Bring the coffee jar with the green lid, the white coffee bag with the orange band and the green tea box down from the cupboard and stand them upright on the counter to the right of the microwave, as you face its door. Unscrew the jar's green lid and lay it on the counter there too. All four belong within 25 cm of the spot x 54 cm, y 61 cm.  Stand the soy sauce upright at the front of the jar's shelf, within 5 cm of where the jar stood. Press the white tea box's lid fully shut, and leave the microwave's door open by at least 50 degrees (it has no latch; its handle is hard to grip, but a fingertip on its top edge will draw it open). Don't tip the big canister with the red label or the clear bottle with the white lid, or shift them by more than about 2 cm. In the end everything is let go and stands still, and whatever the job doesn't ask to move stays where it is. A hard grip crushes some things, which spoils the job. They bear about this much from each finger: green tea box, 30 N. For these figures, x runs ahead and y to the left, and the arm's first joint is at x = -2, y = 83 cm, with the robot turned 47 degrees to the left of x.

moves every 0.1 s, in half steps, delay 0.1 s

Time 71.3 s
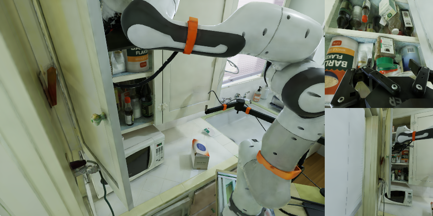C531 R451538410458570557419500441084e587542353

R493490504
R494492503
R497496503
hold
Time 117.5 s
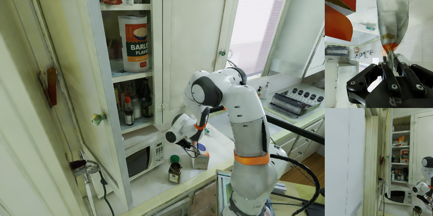C531 R553693503546539580413500550018e555565398

R507546490496506501490
R507528487497506503490
R505512486497506503490
R505502486499506501490
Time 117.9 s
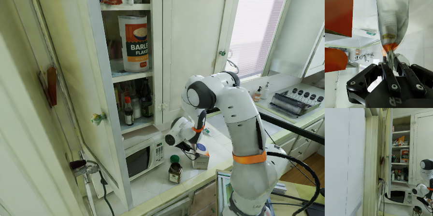C531 R553700504547540579414501551018e552570402

R507500484497506503490
R507500482497506503490
R508500480
R507500482
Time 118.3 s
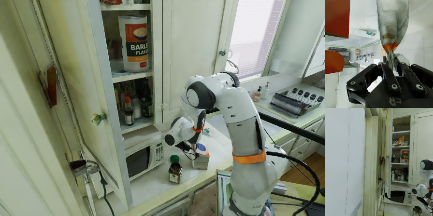C531 R553700504547540579414500551018e552571402

R505500483
R505500483
R504498484
R503498486
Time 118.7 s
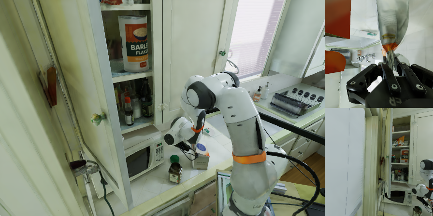C531 R554700504548540578415500553018e552571402

R503498489
R501498493
hold
hold
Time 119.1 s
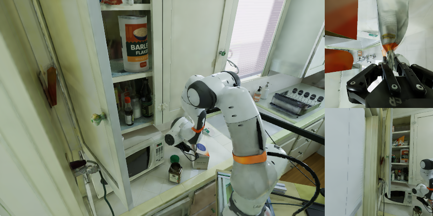C531 R554700502548541577415500553018e552570401

hold
R499498504
R499498504
R499498504
R499498504
R499498504
R499498504
R499498504
R499498504
R499498504
R499498504501498499525
R499498504501498499525
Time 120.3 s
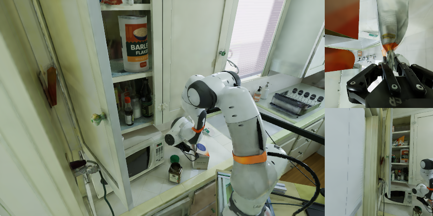C531 R554700502548541577415500553017e552570401

R499498504501498499525
R500500503503500500517
R500502503501500501509
hold
